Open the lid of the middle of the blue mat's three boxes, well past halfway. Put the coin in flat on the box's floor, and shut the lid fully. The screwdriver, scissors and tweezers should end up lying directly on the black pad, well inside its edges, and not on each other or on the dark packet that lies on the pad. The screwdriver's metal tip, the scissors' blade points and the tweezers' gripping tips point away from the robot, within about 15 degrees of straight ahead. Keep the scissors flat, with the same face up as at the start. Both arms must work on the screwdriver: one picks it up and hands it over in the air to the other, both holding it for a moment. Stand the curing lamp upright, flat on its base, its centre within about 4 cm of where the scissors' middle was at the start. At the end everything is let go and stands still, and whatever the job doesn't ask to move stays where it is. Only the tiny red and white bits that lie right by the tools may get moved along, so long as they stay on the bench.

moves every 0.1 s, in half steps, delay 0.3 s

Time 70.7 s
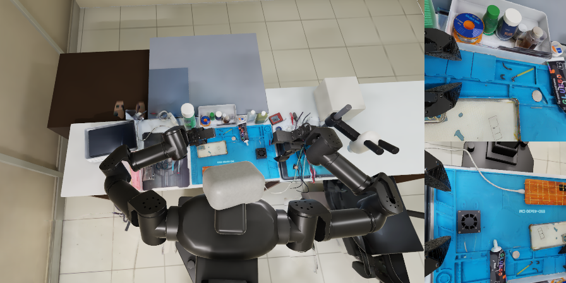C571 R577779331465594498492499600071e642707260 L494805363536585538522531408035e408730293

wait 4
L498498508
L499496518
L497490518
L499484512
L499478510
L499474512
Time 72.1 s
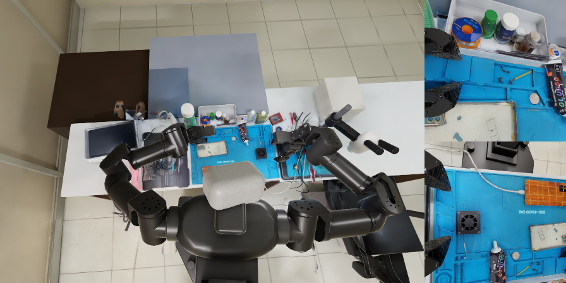C571 R577779331466594498492500600071e642707260 L494803364537586536521530407036e409729295

L491458555506496500500
L490462559
L497472548
L499476544
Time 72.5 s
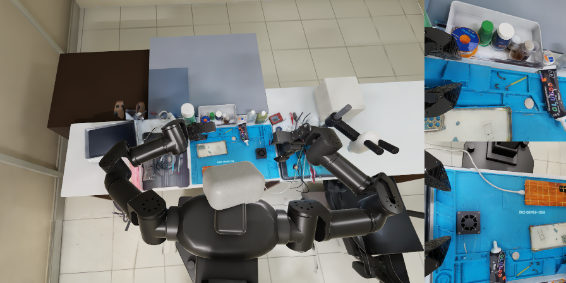C571 R577779331466594498492500600071e642707260 L494798368537586536521530407036e409727297

L499480516
L500480496
L502482466
L501484450e487516477
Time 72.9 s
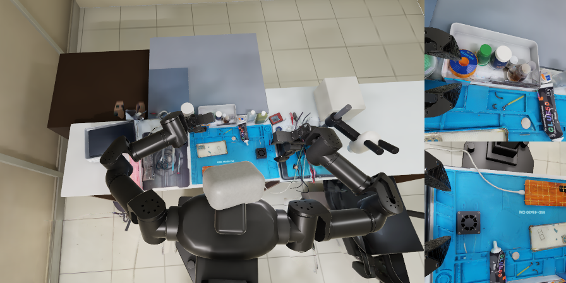C571 R577779331466594498492500600071e642707260 L493794376536585537522531408036e411724300

L504490464e493516482
L503494488
L498494502
L498496502
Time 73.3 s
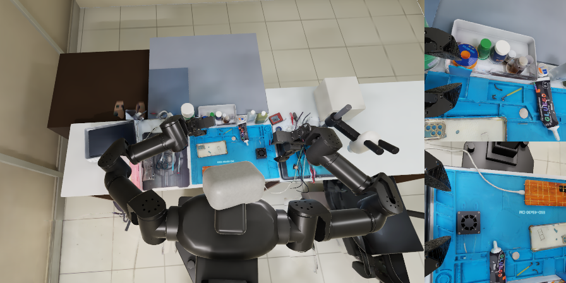C571 R577779331466594498492500600071e642707260 L494791370536585538522531408036e409725298

L498496502
L498496502
L498498502
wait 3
L529502488498478492500
L559508474495456482500
L592510458492452474500
L588512461492450474500
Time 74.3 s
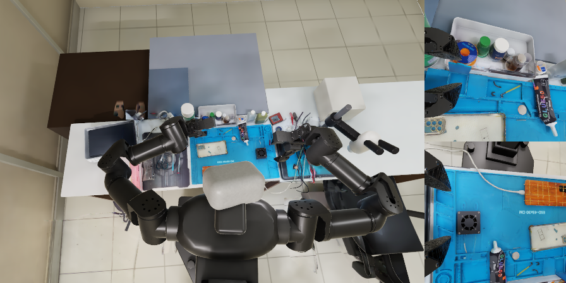C571 R577779331466594498492500600071e642707260 L494791369535585540526532409036e411729297

L590512466492450472494
L585514477492440474494e623578454
L601520474488434471493e650584431
L610526471486430469500e657576418
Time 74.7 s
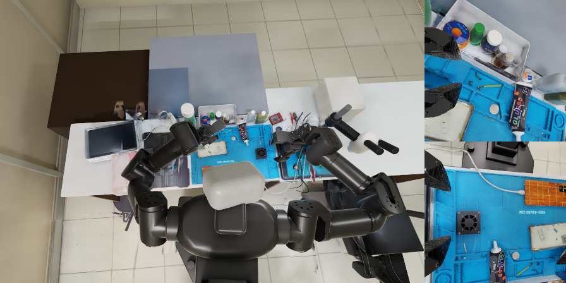C571 R577779331466594498492500600071e642707260 L507793364533582548556524421035e430748292

L608534469486434469500e637556419
L600540468486448475500
L555542483493472488500
L533546484496492494500
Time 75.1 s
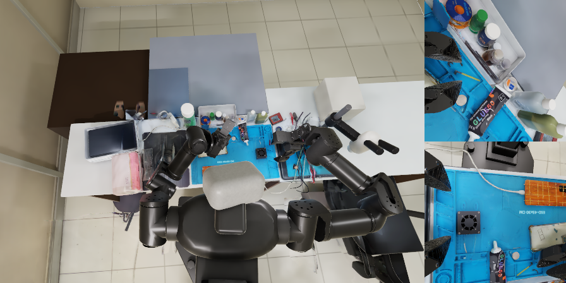C571 R577779331466594498492500600071e642707260 L523795362524578558587510451028e451759283

L506530496e476500505
L502514494e479498511
hold
hold
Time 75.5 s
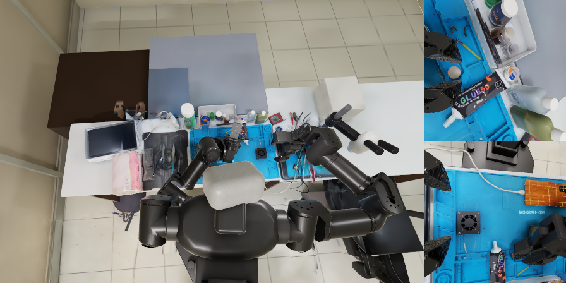C571 R577779331466594498492500600071e642707260 L534803359520579558595500467028e461763275

hold
hold
L500506502
L500514502
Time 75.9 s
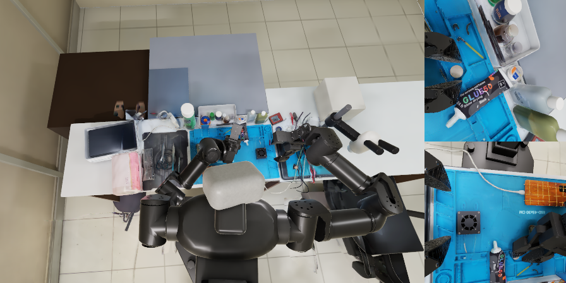C571 R577779331466594498492500600071e642707260 L534804359520579558594500467028e459763276

L500518502e475494516
L500516500e469492522
L496510502
L498504498
L500504498500500500489
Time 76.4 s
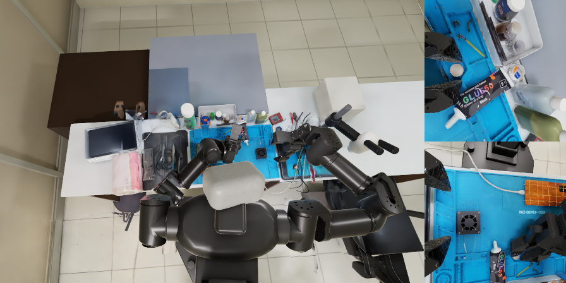C571 R577779331466594498492500600071e642707260 L534806359520579558595499468028e457762277

L500504498500500500490e477490519
L500504498500502500492e477490519
L496504500
hold
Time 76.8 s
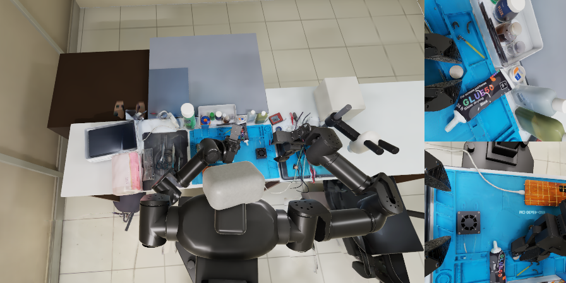C571 R577779331466594498492500600071e642707260 L534806359520579559595500468023e455761279

L500502496
L500502496498500498507
hold
hold
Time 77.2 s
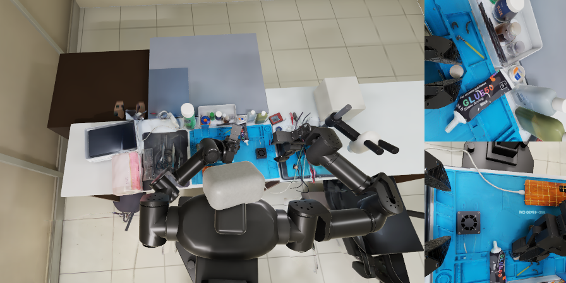C571 R577779331466594498492500600071e642707260 L534807360520578559594501467021e453760281

hold
hold
hold
L494476500
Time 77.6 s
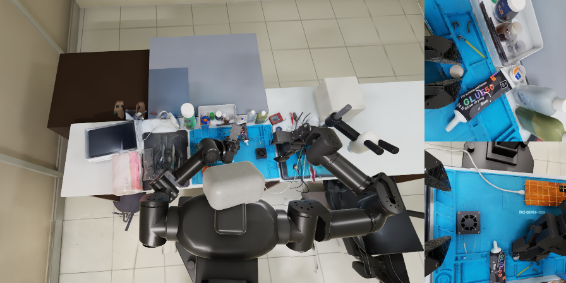C571 R577779331466594498492500600071e642707260 L534807359521578558594500467021e452760281

L486450503
L449450515500506500500
L408464532502510500500
L380480539502508500500e397472514
L382482535502508500500
L390488533502508502500
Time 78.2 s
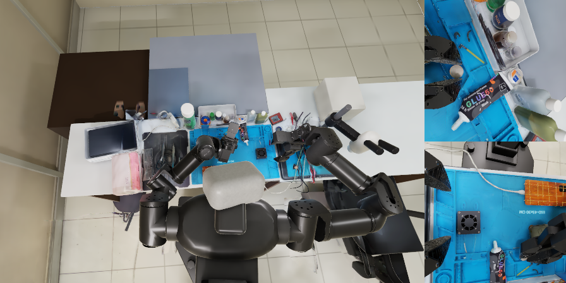C571 R577779331466594498492500600071e642707260 L527801359523580556593500463021e447759282

L394494531502508502500
L411510525
L427522522502502500500e453484481
L466528506
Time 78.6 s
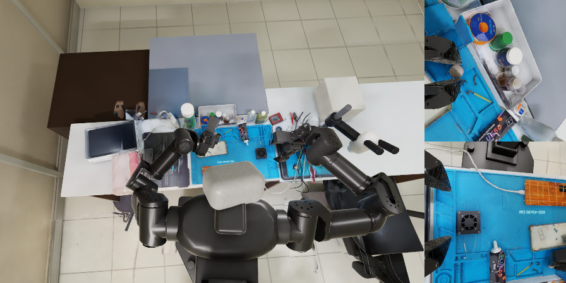C571 R577779331466594498492500600071e642707260 L506800364527580554590499456021e429753283

L486526503
L502514500500500500514
L500504500500500500507
hold
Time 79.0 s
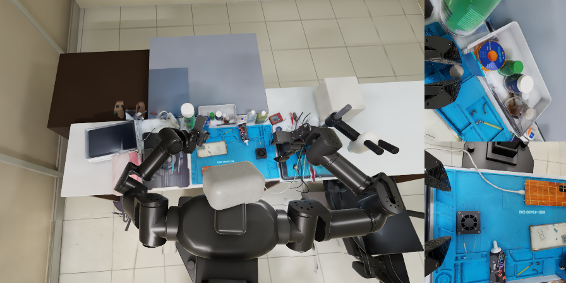C571 R577779331466594498492500600071e642707260 L494805368527580554589500454021e420750281

L498498504
L498498504
L498498504
L498498504
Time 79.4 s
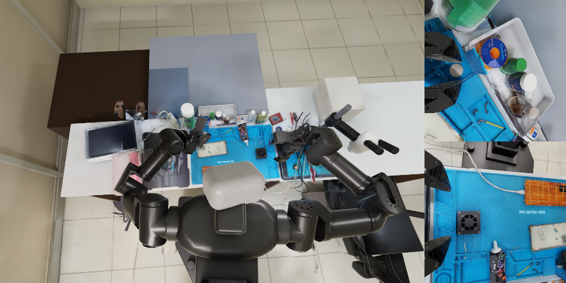C571 R577779331466594498492500600071e642707260 L494806367528580553589500454028e420750281

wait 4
L500472504500500500492
L500446506500500500492
L505426518502500498481
L507422522502500498484
L505440542502500498483
L504460558502502498492
L502492536
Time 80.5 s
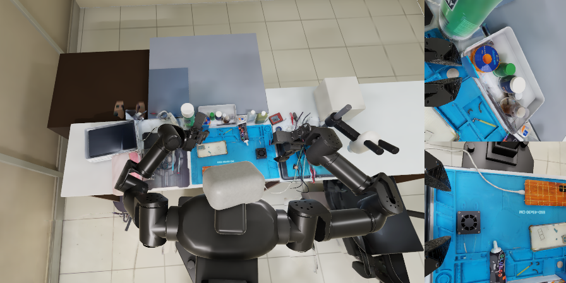C571 R577779331466594498492500600071e642707260 L493797369526581553589500455013e421749284

L507516510
L510528469e483504481
L509526445e476510465
L508536439
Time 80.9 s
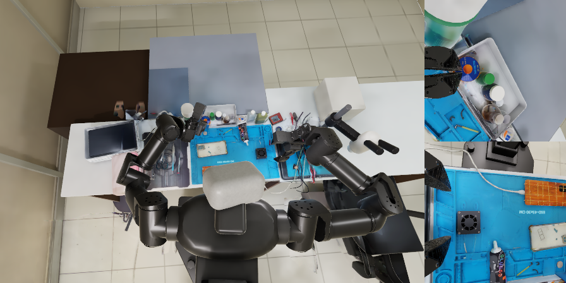C571 R577779331466594498492500600071e642707260 L492791377527580554589501455000e422746290

L511544447
L510542459
L510538469
L509530481
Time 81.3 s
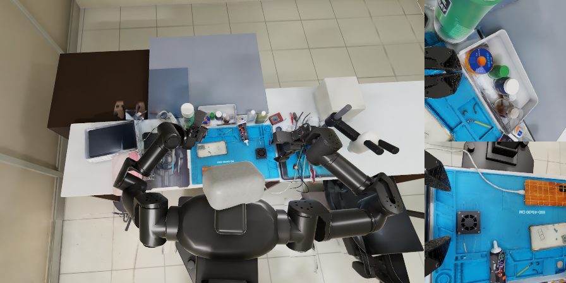C571 R577779331466594498492500600071e642707260 L493797369527580554589501455000e419748284

L507526486
L506512492
L506504494
L506500496
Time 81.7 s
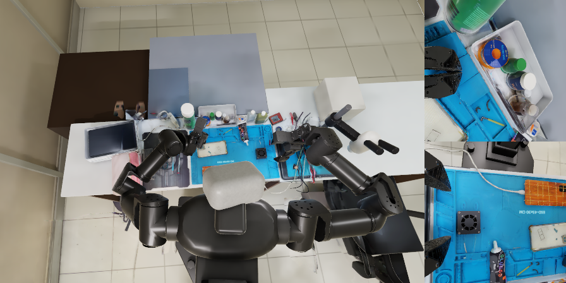C571 R577779331466594498492500600071e642707260 L494804365527580554589501454000e418750280

L506500496
L506500496
L506500496
L504500498
L504500498
hold
hold
L502502498
L502504498
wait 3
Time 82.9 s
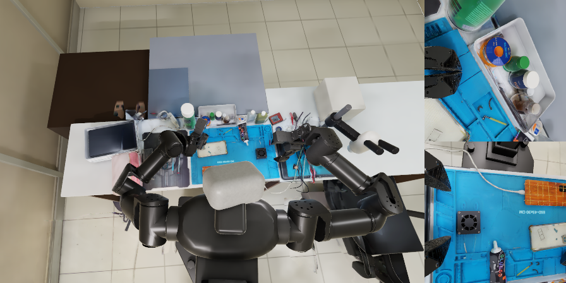C571 R577779331466594498492500600071e642707260 L494805364528580554589500454000e418750279

hold
L498470496500500500514
L498438494500500500506
L500414494498504502516
L503410490494508504512
L507420488492510506531
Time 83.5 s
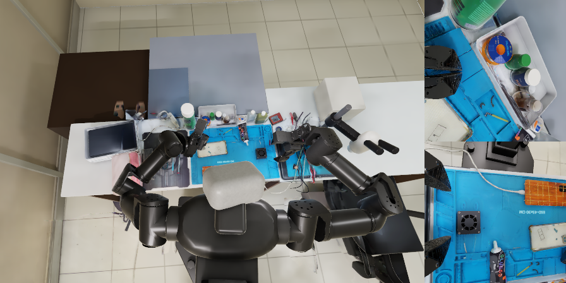C571 R577779331466594498492500600071e642707260 L494803362528581552589500454004e418749280

L507432486493512508525
L509440481493512508538e482440559
L507442480491512509527e474426560
L496464492496508508518
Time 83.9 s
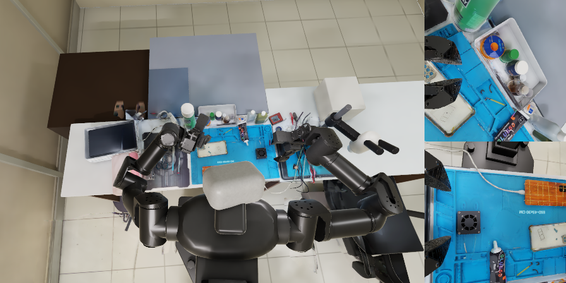C571 R577779331466594498492500600071e642707260 L496788357528585545585499448027e419745287

L494486506502502504507
L494498506
L496496506
L496496504
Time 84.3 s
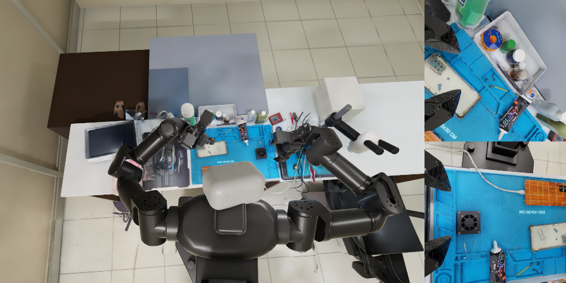C571 R577779331466594498492500600071e642707260 L498779353528588538581499442059e417736296

L496496504
L498496504
L498496504
hold
hold
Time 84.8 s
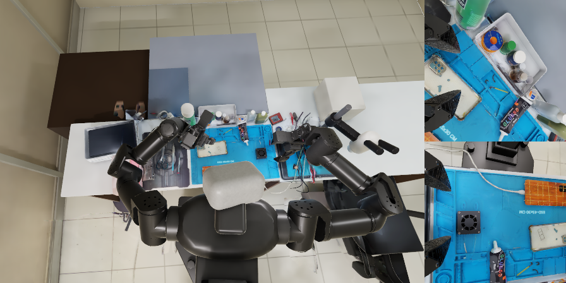C571 R577779331466594498492500600071e642707260 L497779353527588538582500442060e417736296

hold
hold
hold
hold
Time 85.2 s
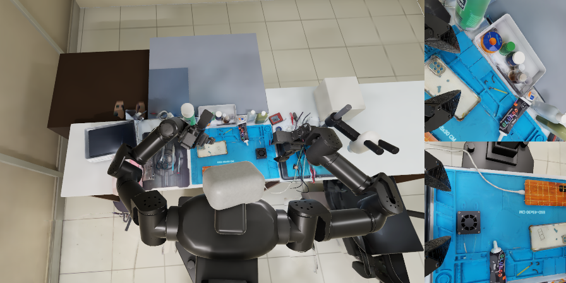C571 R577779331466594498492500600071e642707260 L497779354527588539582500442060e417736296

hold
hold
hold
hold
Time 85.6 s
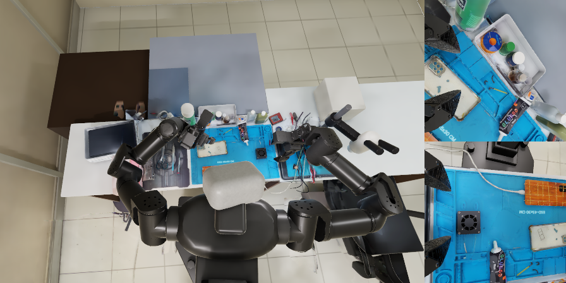C571 R577779331466594498492500600071e642707260 L497779354527588539582500442060e416736296

hold
hold
hold
hold
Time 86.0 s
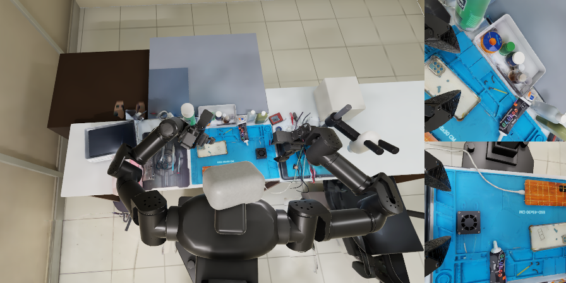C571 R577779331466594498492500600071e642707260 L497779354527588539582500442060e416736296

done
